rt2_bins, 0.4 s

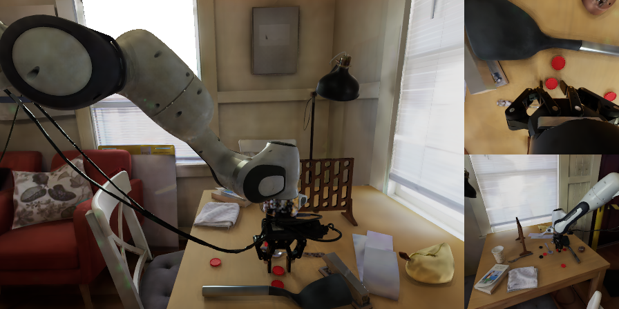R 670 -209 13, -1 0 -100, -71 70 1, 49. Camera 187 -515 458, 70 68 -22, 69 -72 -3

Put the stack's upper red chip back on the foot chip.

0 129 128 128 128 128 128 190
